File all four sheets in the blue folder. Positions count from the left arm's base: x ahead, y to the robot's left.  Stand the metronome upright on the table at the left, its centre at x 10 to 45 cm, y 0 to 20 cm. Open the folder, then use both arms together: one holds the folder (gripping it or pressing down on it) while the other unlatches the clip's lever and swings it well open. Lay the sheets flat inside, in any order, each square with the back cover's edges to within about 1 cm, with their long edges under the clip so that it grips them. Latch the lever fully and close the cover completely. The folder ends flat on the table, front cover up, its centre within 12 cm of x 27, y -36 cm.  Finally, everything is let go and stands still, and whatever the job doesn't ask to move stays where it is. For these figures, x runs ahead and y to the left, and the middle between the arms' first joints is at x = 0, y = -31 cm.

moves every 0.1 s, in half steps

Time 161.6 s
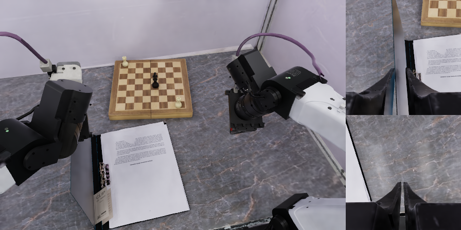C551 R539638353493584554600505504005 L446624350476549583597514520016

R681500518468504488500 L601498517488506569513
R675486526471506491500 L604508520486512569509
R661482533475508494500 L599528517480516567514
R650488533474510496500 L593540516478518567509
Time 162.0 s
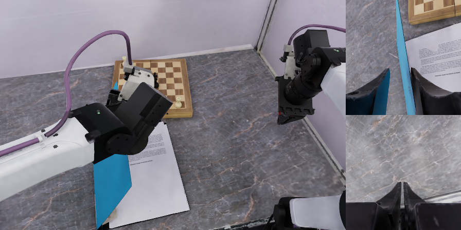C551 R574635361509590542599497486005 L470630355468546583587548507033

R608496523480508499500 L581550513475518562512
R574498517485506503500 L573554511474518558507
R529502507491500504500 L562558508473516555510
R503500503494498507500 L556560507473516553506
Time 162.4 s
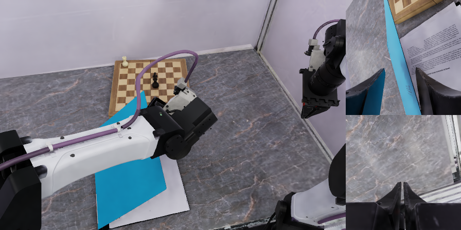C551 R588634365513592537598495480005 L485643358465548580572568490046

R494504501494498507500 L542562504473514553506
R490504500494498507500 L533562500473512555500
R492504500494498507500 L519558498474510560500
R492506500494498507500 L511552496472508565500
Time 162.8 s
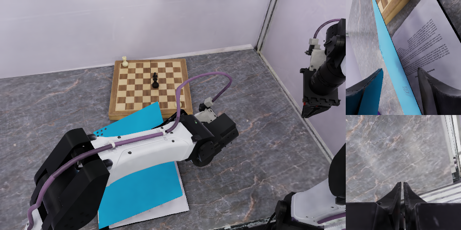C551 R588634365512592537598495480005 L494657360460550577555580476050

R492506500494498507500 L502546499473506570500
R492506498495498505500 L500540500474506574500
R494504499 L503534505482504559500
R497502497 L507526506488504544500
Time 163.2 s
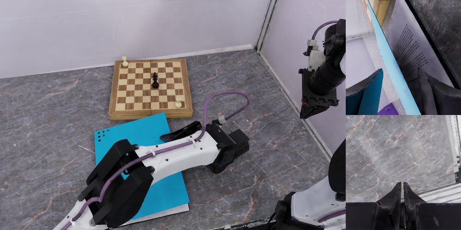C551 R587635365510593535598497481005 L499670362450546573533588467050

L498500501493502529500
L491476496497502522500
L483462494498500516500
L485462494499500514500
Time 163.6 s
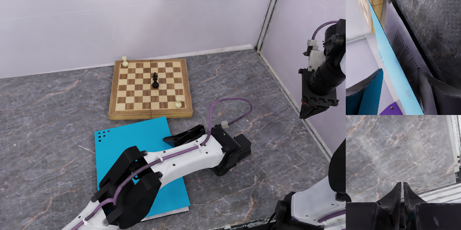C551 R587635364510593535598497481005 L500672363448545573528589465050

L485466494499500514500
L485470494499500514500
L485478492499500512500
L485488492497500512500
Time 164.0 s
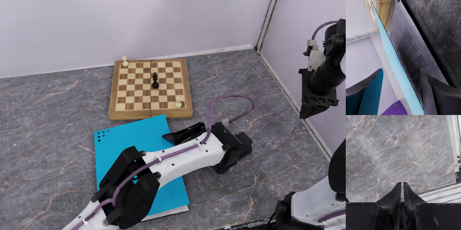C551 R587635364510593535598497481005 L499668363447543573526590465050

L489494493498500508500
L493498494
L497502497
L499502498
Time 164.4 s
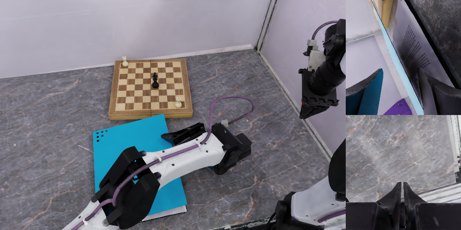C551 R587635364510593535598497481005 L498668362446542573523591465050

L499504498
hold
hold
L502498500
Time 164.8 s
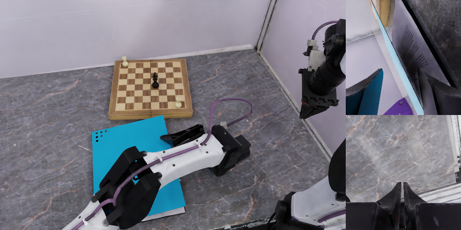C551 R587635364510593535598497481005 L497669362445542572521591464050

L503496503
L503494503
L505494503
L505494503
L503506503
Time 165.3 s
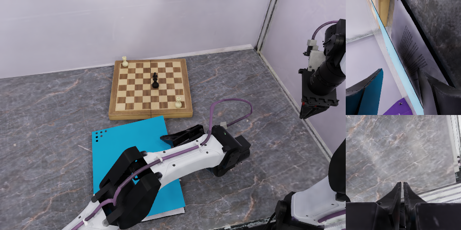C551 R587635364510593535598497481005 L497669362445542573522591464050

L501518502501498496500
L508526502500502498500
L516528504500506498500
L522528503498510500500
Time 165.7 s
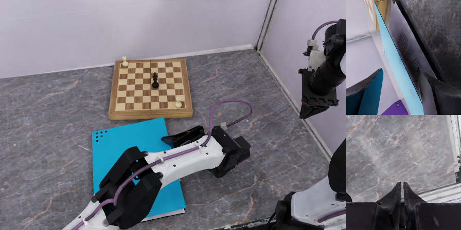C551 R587635364510593535598497481005 L498672362446542573524591465050

L528522504498514501500
L539510507498520501500
L547500509498526501500
L549474509499528498500
